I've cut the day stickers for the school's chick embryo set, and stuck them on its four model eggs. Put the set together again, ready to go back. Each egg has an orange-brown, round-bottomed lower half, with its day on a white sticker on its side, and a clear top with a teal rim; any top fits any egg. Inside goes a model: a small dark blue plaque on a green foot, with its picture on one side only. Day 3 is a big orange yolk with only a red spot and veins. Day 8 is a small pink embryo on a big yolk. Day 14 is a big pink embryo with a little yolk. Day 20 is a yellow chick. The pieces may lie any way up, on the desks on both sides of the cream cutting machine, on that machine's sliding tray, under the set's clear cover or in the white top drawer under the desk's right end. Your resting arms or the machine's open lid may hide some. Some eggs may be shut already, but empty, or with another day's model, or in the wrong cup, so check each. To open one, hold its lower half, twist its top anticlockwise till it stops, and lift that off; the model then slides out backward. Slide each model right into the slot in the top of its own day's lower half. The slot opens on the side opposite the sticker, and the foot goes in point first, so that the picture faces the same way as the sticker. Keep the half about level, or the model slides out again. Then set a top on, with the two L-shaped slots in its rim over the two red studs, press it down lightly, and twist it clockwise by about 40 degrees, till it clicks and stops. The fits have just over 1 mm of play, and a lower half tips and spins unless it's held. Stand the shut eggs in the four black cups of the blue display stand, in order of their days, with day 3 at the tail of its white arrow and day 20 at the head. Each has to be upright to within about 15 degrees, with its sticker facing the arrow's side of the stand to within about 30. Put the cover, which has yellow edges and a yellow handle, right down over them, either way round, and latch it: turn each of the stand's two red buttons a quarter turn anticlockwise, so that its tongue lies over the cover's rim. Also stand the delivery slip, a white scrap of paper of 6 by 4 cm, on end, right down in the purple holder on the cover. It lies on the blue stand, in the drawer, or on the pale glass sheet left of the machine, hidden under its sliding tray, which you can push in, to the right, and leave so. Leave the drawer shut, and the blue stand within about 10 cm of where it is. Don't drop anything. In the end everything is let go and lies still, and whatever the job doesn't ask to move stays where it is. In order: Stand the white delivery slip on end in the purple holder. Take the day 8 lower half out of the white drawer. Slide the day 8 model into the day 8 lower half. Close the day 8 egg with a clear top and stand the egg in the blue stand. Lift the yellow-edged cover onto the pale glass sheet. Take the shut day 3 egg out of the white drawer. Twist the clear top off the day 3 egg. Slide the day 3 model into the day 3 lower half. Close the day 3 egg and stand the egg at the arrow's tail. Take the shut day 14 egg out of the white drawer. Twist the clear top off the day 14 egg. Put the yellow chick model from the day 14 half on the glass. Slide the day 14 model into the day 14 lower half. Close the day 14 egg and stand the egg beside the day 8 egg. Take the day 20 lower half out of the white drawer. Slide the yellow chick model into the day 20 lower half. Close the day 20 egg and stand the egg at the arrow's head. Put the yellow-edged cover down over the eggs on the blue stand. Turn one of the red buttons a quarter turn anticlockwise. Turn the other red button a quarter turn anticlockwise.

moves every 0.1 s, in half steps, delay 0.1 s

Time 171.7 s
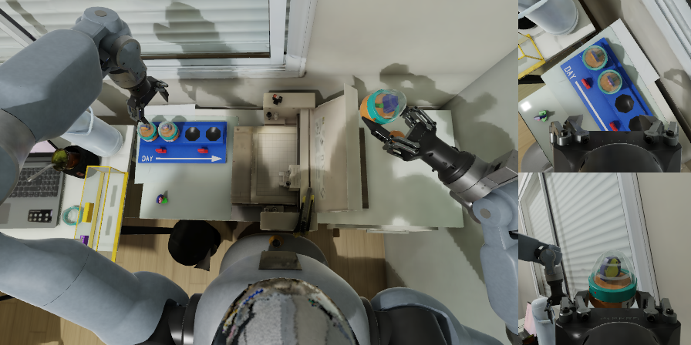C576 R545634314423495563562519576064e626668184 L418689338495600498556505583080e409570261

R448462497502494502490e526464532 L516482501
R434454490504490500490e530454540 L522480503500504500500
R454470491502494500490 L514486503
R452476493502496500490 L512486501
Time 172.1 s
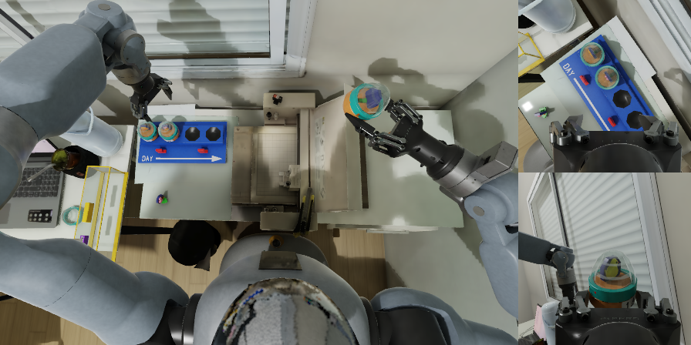C576 R534627314420494560558519579064e631660192 L421686338495600497558505582080e410569261

R438478494502494500490 L516484501500502500500e498500496
R425476487504492498490 L522482501e500498498
R450484491 L514488503
R448496495502494498490 L512488499500502500500
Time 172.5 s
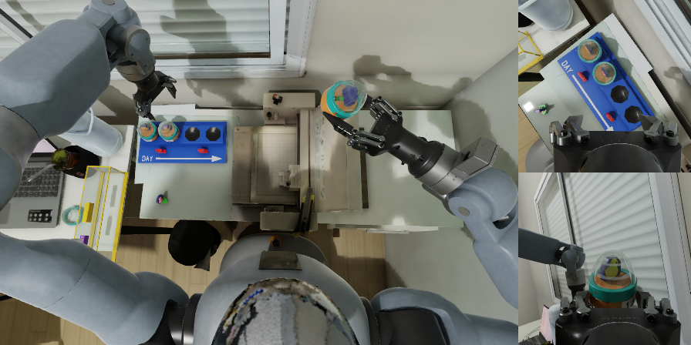C576 R523624313418494557556518581064e634653199 L424684338495600497559506581080e411568261

R438504502 L518486499
R424510499500494498490 L522484499498504500500
R448508495500494498490 L514488499
R454518499500496498490 L514490501
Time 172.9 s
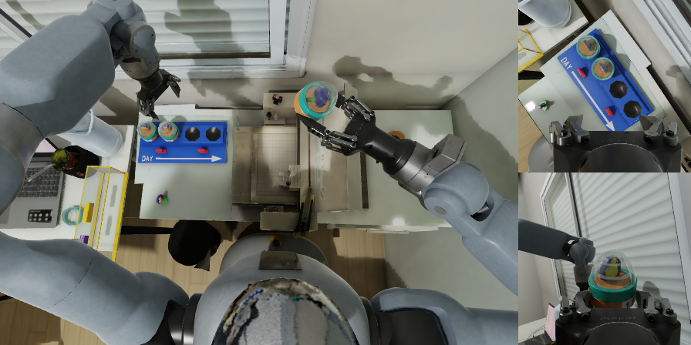C576 R511625313416495555553517583064e637638209 L428681337495600496560507580080e412568261

R447524509500496498490 L518490497500502498500
R432538506496494496490 L522486497500504500500
R456526505 L514490497
R461532508498498496490 L516492497500504500500
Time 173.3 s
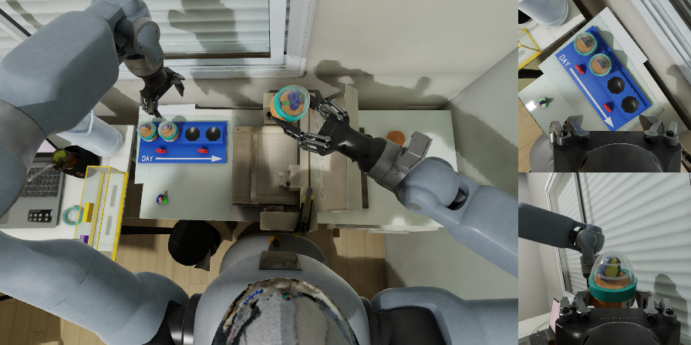C576 R500631314415497552551516584064e636619224 L431679337495600495562507578080e414567261

R455540511500498496490 L516490495
R445550513498496496490 L522488495498504498500
R463534510 L516490497
R465534512498498496490e474482561 L514492499e516492499
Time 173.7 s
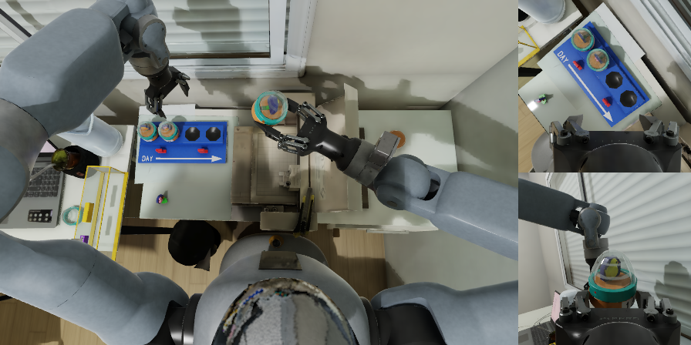C576 R491639316414500550550516585064e630608239 L435677336496600495563507577080e416566261

R459540516500498494490e467482574 L518492497498502500500e518492499
R451550515500498494490 L518488497498504502500
R467534510 L512492499
R467534510498498498490 L514494499500504500500
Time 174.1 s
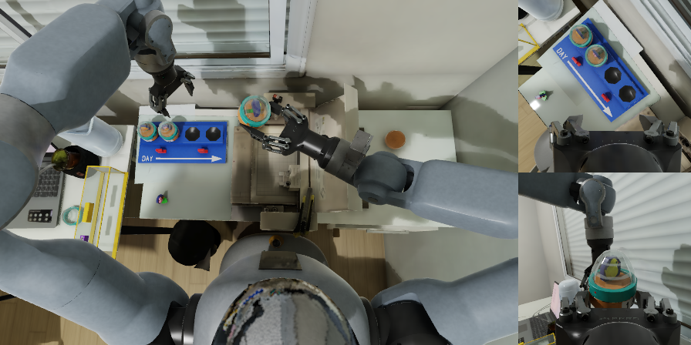C576 R484647318413503550550514586064e624605251 L438676336495600493565508576080e418565261

R461540516498498496490 L516492497
R455554517498498494490e460516570 L522490495500504498500
R469534514e479524545 L514492497
R471536514498500496490 L514496495
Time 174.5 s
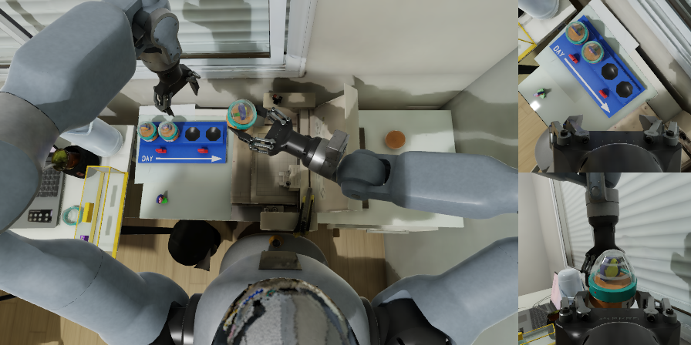C576 R476656321413507549549514586064e616605263 L441674335496600493566508575080e419565261

R463542518498500494490 L518496493498502500500
R455552515498498492490 L520496493498504500500
R469534514e478530537 L512496497
R469532514500500496490e480538533 L510504497
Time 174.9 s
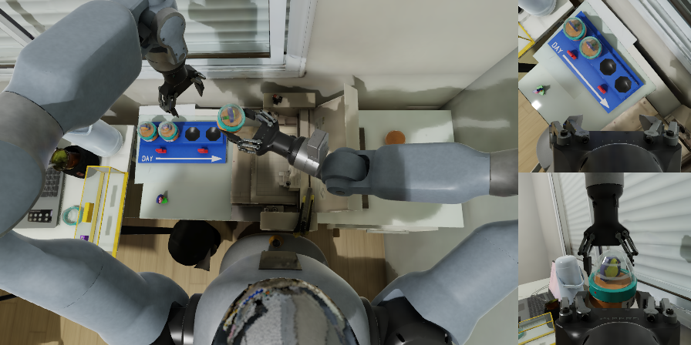C576 R469665323413513548549513586064e609607273 L444674334496600493568508573080e420564261

R465542520498502496490 L512510497498502500500
R455554517496500494490 L514514495
R469534514 L508510496
R471532516498502494490 L504510498
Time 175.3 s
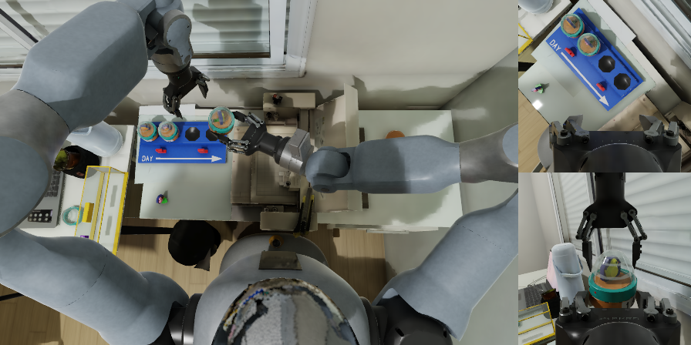C576 R462675326414517547550512586064e602613281 L446675334496600492568509572080e421565262

R465542520498502492490 L502516496e490508505
R455552517498500492490e456538537 L500520496e488508507
R471536516e474536524 L500514496
R471534516498502496490 L498510498
